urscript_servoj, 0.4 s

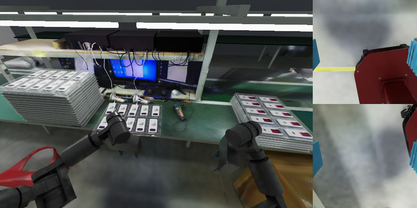R joints 135 -98 72 85 9 -121 -45, 384 -300 127, 14 5 -99, -93 36 -11, 74. L joints -128 -99 145 -82 -20 105 -50, 428 141 134, 16 -3 -99, -15 -99 0, 74. Torso joints 166. Base. Camera 57 0 741, 80 0 -60, 0 -100 0
servoj([2.3525, -1.7018, 1.2559, 1.4830, 0.1537, -2.1142, -0.7873]) # right
rq_move(0) # right
servoj([-2.2271, -1.7327, 2.5275, -1.4394, -0.3421, 1.8262, -0.8756]) # left
rq_move(0) # left
set_torso([0.166])
set_base([0.000, 0.000, 0.0000])

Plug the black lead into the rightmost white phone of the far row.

set_base([0.021, -0.003, 0.0160])
